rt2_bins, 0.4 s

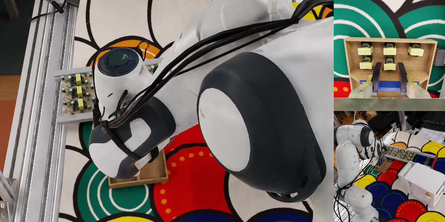R 436 267 27, 0 1 -100, 99 15 0, 27. Camera -7 207 892, 54 -3 -84, -2 -100 2

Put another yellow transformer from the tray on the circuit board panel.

0 128 128 128 128 128 126 220
